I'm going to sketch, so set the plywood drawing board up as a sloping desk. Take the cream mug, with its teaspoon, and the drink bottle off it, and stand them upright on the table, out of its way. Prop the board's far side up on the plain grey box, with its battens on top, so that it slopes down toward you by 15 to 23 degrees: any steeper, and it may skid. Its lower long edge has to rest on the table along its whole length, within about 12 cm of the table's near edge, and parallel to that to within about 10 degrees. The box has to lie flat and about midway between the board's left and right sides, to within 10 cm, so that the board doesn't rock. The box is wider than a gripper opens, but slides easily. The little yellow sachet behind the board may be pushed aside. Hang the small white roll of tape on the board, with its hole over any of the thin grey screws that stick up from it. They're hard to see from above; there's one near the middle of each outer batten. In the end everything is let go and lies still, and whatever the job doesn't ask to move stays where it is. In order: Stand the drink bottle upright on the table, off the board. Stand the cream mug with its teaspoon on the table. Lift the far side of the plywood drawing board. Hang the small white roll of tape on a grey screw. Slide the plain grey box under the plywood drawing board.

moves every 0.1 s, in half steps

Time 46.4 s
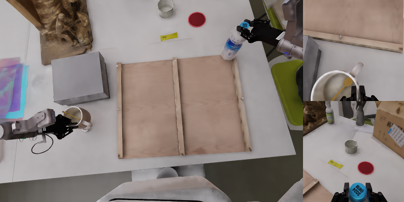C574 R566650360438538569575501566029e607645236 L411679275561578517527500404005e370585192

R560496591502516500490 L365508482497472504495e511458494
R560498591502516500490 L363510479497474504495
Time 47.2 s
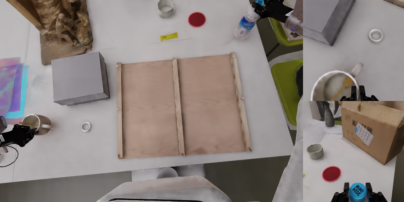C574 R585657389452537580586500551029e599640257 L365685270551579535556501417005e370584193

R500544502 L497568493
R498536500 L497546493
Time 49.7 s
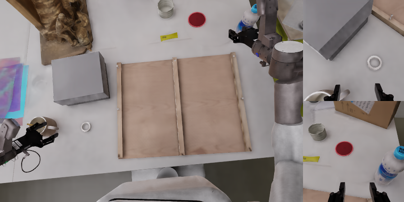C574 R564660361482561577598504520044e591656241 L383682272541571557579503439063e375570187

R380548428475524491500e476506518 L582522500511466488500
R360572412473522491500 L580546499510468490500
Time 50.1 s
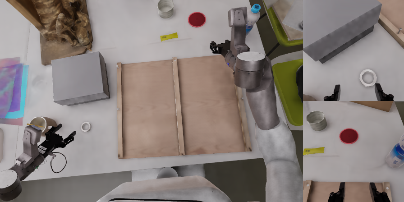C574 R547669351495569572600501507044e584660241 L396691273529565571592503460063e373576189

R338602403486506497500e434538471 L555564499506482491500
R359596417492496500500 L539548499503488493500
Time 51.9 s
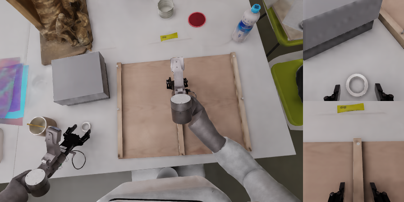C574 R509702331496573569600501505044e568668231 L404704275525562574595500468063e368591194

R506542513e494502497 L509534528
R504534503 L504526519
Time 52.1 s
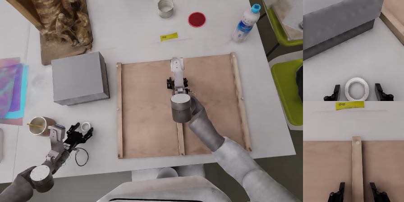C574 R510707333496573569600500505044e567668230 L405708278526562574595500468063e368596196

R502518500498500500460 L500514510502500500470
R500508500498500500460 L501502506502500500470
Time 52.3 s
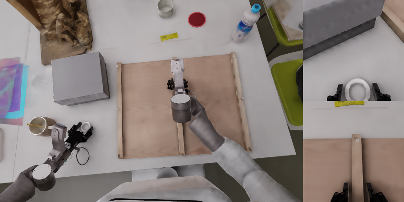C574 R510709332496573568600500505031e567668230 L405709279526562575595500468054e368598197

R500500500500500500469 L500498502500500500479
R500498502500500500480 L500500500500500500490
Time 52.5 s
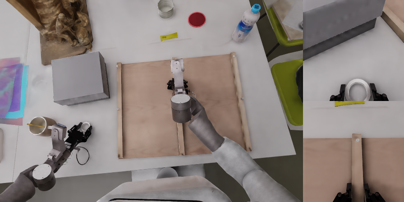C574 R510709332496573568600500505020e567668230 L405709279525561575595500468043e368598197

R500498502500500500480 L500498500500500500490
R500498502500500500480 L500498500500500500490
R500492500502500500490 L500484502
R500484500506500501490 L500470502
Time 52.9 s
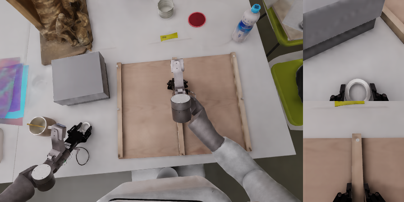C574 R510708332496573568600500505020e567668230 L405708279525562575595500468043e368596196

R500478500508500502490 L499460504
R500474502508500500490 L500460502
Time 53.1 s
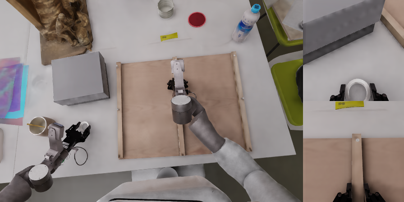C574 R510707332496571570600500505020e568668230 L405704279525562575595500468043e368593195

R500482502 L500474502
R500490502 L500488502
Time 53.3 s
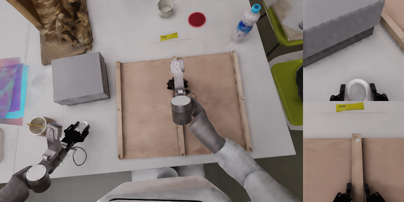C574 R510706332496571571600500506020e568668229 L405702279525561575595500468043e368592195

R500494502
R500494502
R500494502
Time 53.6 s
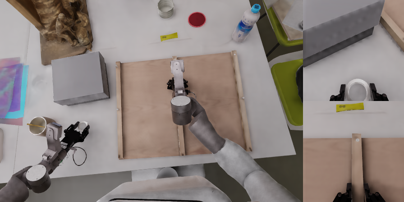C574 R510706332496571571600500506020e568668229 L405702279525561575595500468043e368591194

R502494502
R502496502
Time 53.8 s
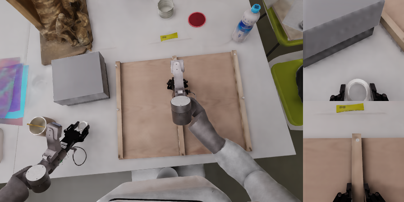C574 R510705332496570571600500506020e568668229 L405702279525561575595500468043e368591194

hold
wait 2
R502488500504500501490 L507486503502506502490
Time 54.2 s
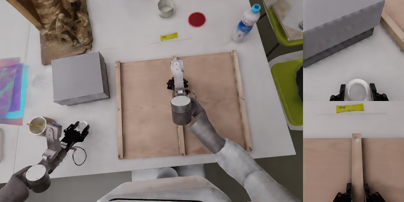C574 R510705332496570571600500506020e568668229 L405702279525561575595500468043e368591194

R504478501508500502490 L517472505506512503490
R509462498512498502490 L533444510511522504490
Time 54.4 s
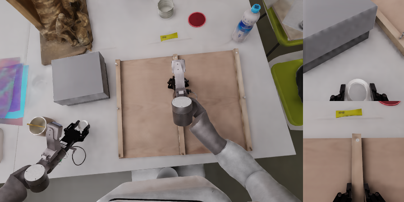C574 R511702333496567574600500505020e570668229 L408698279529560574592502462043e369589193

R513450494516496501490 L544424513515528505490
R518440491520496502490 L558408517519534508490
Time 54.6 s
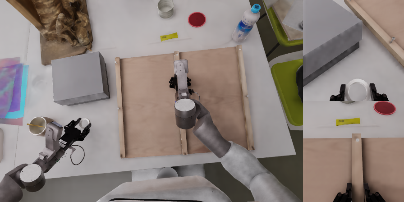C574 R513696332495562578600500506020e574667227 L413690281537557574587507452043e370585192

R522438490522496502490 L568406517520538510490
R523436486522494502490 L584418517521538508490
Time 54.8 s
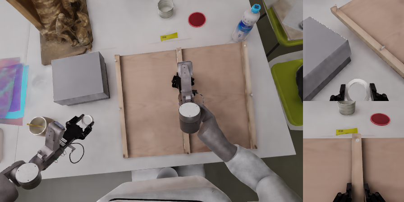C574 R515689332494555583600500507020e578666225 L421681282545553572579513441043e371581190

R522436482520494500490 L597434517519536508490
R516442479520496502490e533488468 L611460514517534507490
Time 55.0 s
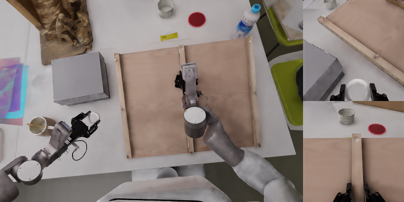C574 R517684331493550586600500509020e582665224 L428676283550551570573518434043e371581190

R512446478520496502490e527490467 L620478511515530505490
R510464482512498500490 L615494508512524502490
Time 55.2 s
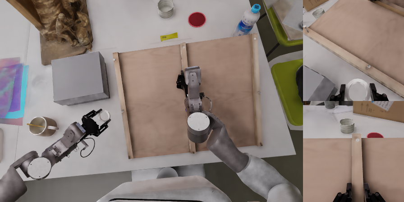C574 R518677328491542590600500510020e585664220 L442674284557548566563525427043e369587192

R507476487508498502490 L607500507510520500490
R503488493 L581502504508514500490
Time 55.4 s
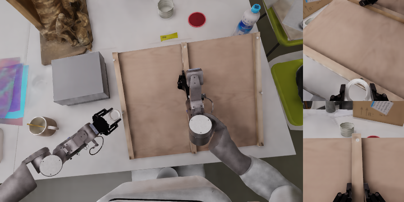C574 R519675327491540591599500510020e587663219 L451674285561547564558528424043e368593195

R501496496 L557502501506510499490
L526504501
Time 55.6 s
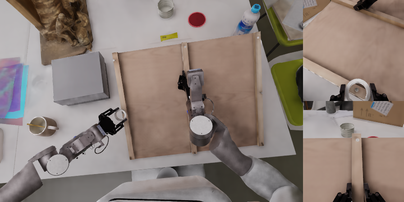C574 R519674327490540591599500510020e587663219 L456675285563545563556530423043e368597197

L510502500
hold
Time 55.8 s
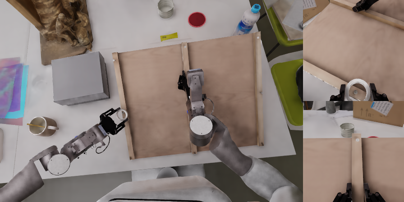C574 R519674327490540591599500510020e587663219 L457675285563545563556530422043e368597197

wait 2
L501512504
L500520508
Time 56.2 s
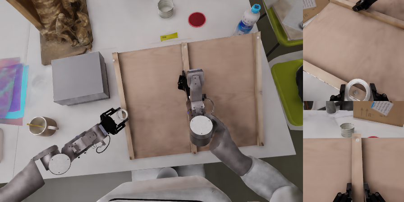C574 R519674327490540591599500510020e587663219 L457676286563545563556530422043e367599198

L498528508
L499532506
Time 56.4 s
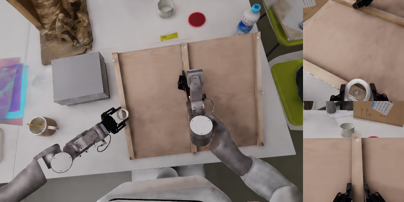C574 R519674327490540591599500511020e587663219 L457678287563545563556530422043e367601199

L499530504
L500526502
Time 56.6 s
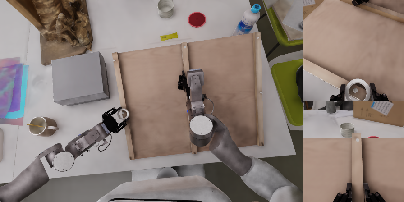C574 R519674327490540591599500511020e587663219 L456681287563545563556530422043e367603200

L500516500498500500514
L500508500498500500514
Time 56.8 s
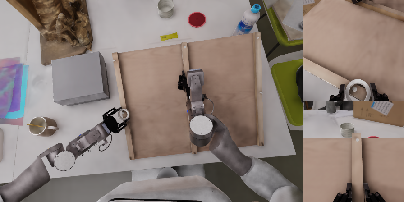C574 R519674327490540591599500511020e587663219 L456683287563546563556530422050e367604200

L500502500500500500511
hold
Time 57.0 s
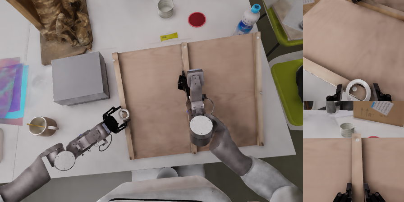C574 R519674327490540591599500511020e587663219 L456683287563546563556530422056e367604200

hold
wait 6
L498486491
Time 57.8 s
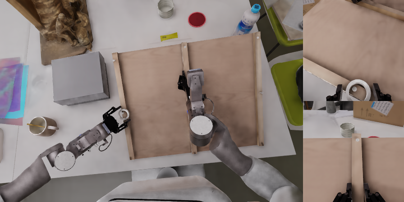C574 R519674327490540591599500511020e587663219 L456682287563545563556530422056e367604200

L495470483
L478450479500500502514
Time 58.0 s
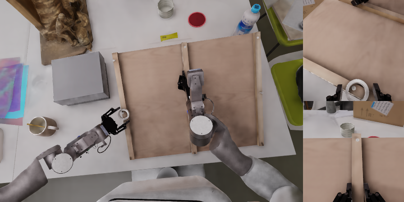C574 R519674327490540591599500511020e587663219 L455679285563546562556529422058e368599198

L459438482499500506514
L422454513501502515509
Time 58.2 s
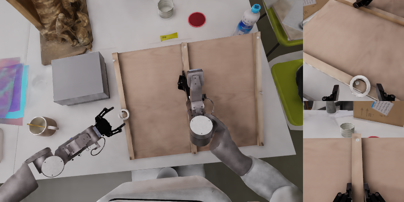C574 R519674327490540591599500511020e587663219 L452675283563547562555529422068e368593195

L396476543502502519500
L376488559504500521500
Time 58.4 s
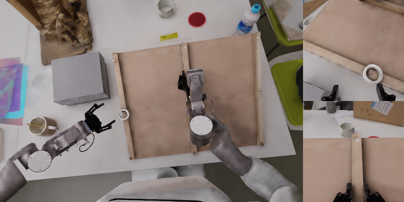C574 R519674327490540591599500511020e587663219 L440672288560552561551533421069e369587192

L376488559504500521500
L376488559502498523500
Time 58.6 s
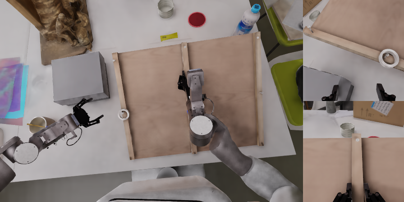C574 R519674327490540591599500511020e587663219 L428672293557556561549537421069e370586191

L376488559502498523500
L376490559504500523500
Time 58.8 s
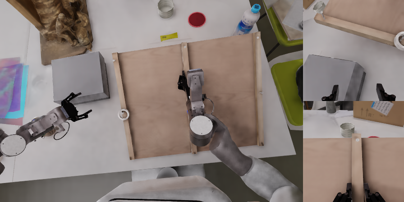C574 R519674327490540591599500511020e587663219 L419672297553559560546539421069e370586191

L378492560504500521500
L381496558502500521500
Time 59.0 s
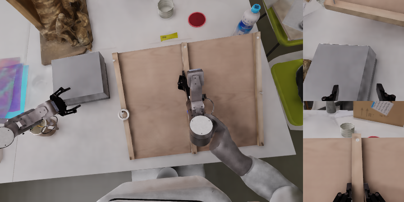C574 R519674327490540591599500511020e587663219 L404672303548564560542544420069e369588192

L381498558502500523500
L380498560504500523500
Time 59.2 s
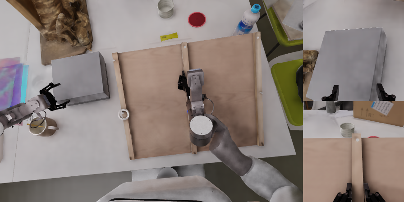C574 R519674327490540591599500511020e587663219 L393672308543568560537547420069e368592195

L380498560504500523500
L387498555502500521500
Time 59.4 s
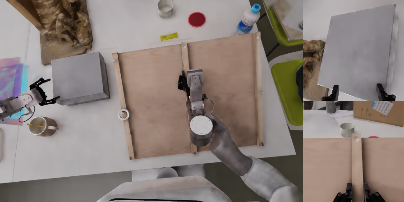C574 R519674327490540591599500511020e587663219 L381673313538571559532550420069e368597198

L395498555502500519500
L423496542504498513500
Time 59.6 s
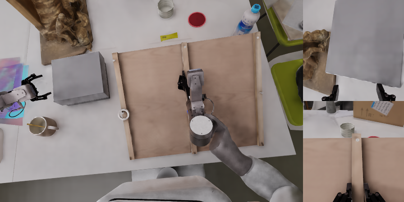C574 R519674327490540591599500511020e587663219 L371674318533573560529552420069e367602201

L447494530504498509500
L475494515
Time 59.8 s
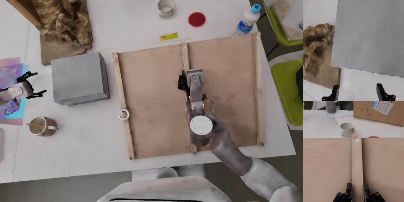C574 R519674327490540591599500511020e587663219 L367674320531574560527554420069e367604203

L492494509
L499494504
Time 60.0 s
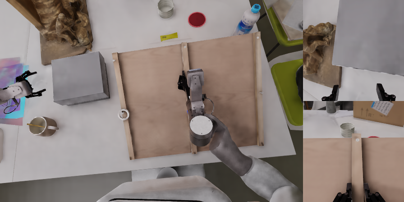C574 R519674327490540591599500511020e587663219 L366673321531573561527554421069e367604203

L500496502
L500496502
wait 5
L500512500499500504500
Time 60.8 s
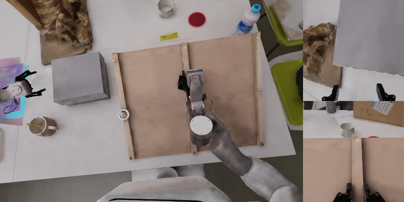C574 R519674327490540591599500511020e587663219 L366673321530573561527555421069e367604204

L500526500500500510500
L506556499499502518500
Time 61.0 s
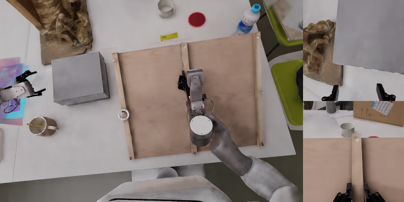C574 R519674327490540591599500511020e587663219 L365676321526575561524557421069e367605204

L509580496497502524500
L519582496498502522500
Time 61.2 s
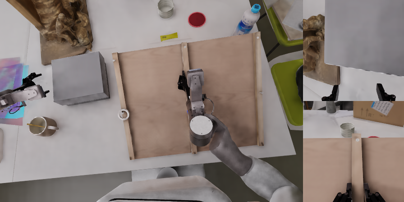C574 R519674327490540591599500511020e587663219 L366684322519577561518559421069e367606204

L525576497498502520500
L538552501498502508500
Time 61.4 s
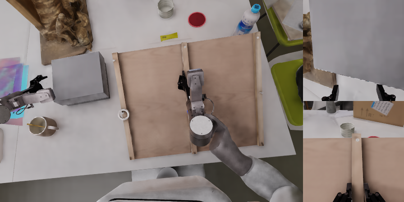C574 R519674327490540591599500511020e587663219 L368690322514578561514559421069e368608205

L550532504498504500500
L563514512500508492500
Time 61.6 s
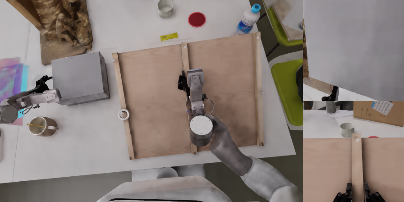C574 R519674327490540591599500511020e587663219 L371692322515578561514559421069e368609206

L580508518501512486500
L599504525501514482500
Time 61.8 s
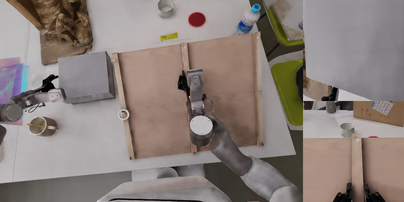C574 R519674327490540591599500511020e587663219 L380693324522577560513559420069e368612208

L600500530503514482500
L602500532504516480500
